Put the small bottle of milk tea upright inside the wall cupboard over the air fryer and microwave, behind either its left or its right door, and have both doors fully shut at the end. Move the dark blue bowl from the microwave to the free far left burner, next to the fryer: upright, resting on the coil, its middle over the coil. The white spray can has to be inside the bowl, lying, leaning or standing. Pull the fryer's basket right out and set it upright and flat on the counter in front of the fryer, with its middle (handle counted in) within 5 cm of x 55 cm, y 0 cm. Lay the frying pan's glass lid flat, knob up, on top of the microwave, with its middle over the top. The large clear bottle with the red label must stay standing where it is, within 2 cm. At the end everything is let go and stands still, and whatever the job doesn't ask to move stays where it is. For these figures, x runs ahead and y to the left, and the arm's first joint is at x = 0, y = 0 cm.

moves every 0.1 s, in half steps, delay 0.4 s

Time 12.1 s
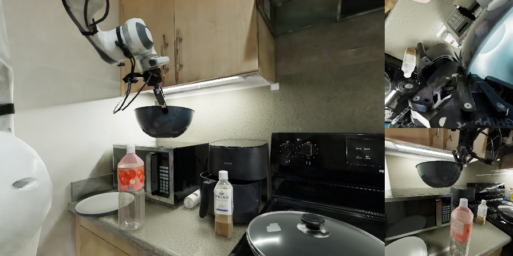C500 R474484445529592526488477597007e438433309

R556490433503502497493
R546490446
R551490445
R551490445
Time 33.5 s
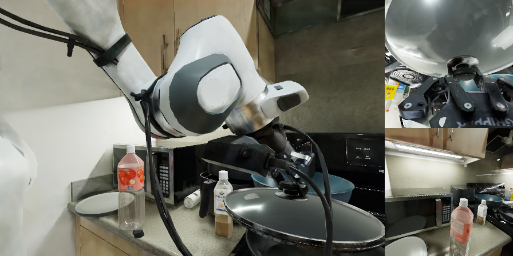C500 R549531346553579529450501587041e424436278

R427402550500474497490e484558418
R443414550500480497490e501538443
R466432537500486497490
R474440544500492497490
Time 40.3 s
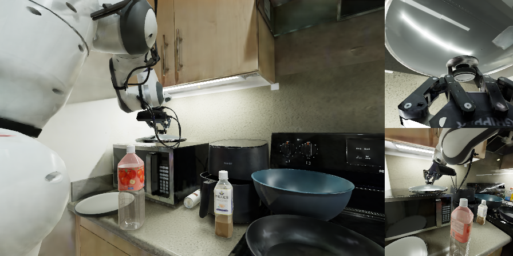C500 R460507501509576565401499515041e455448343

R517496507
R505500503
hold
R493500498
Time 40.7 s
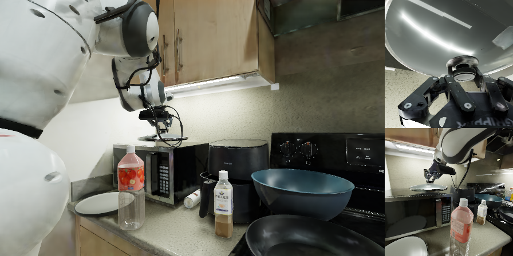C500 R463505503510575565401499516041e456449344

R495498497
R499498496
R502500496
R502500496
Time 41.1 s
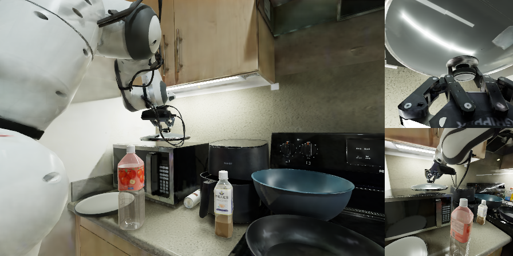C500 R465505504511575566401500516041e457450345

R502500496
R502500496
R500500497
R499500496
R501510510
R501518520
R502522527
R502526533
R502524536498500501490
R502522536
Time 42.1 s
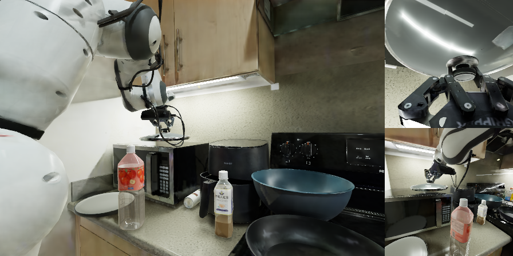C500 R464505504511575566401500516041e457450345

R502518536
R501512531
R500514527
R500516524
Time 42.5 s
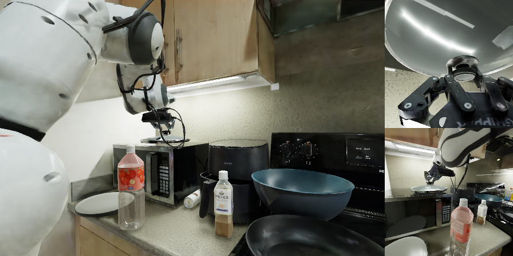C500 R465508506510576565401500516041e458452347

R500518521
R500514518
R499510517
R499504517
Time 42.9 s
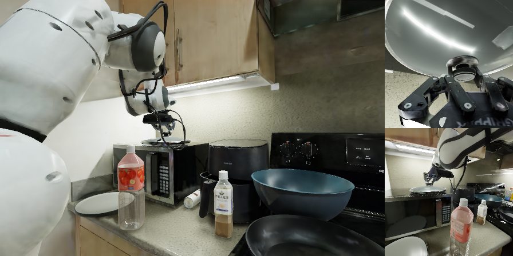C500 R465510508510576564401499516041e458454349

R498502515
R498502515503500500530
R499502514503500500530
R499504514503500500530
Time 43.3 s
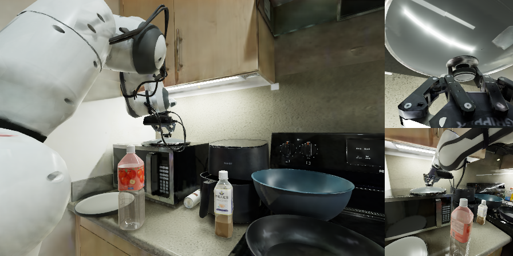C500 R465512509510576564401500516041e459455350

R498510510500500500523
R497522503498500501513
R498526501
R500520500
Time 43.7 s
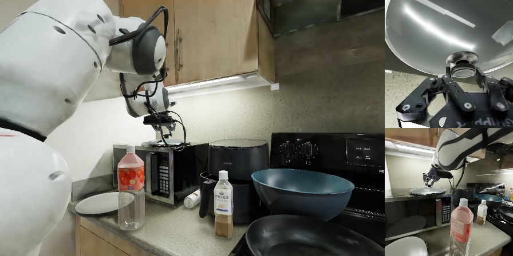C500 R465510510510575565401500516052e458455351

R502508499
hold
R499494496
R499494496
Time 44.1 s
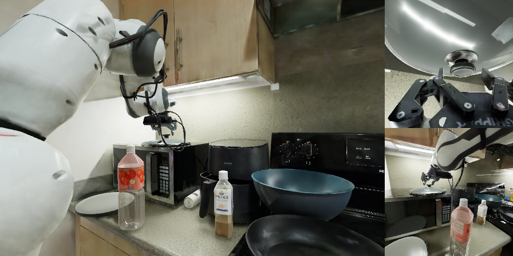C500 R465511511510575565401500516071e458456352

R499496496
R499498496
R499498496
R499498496
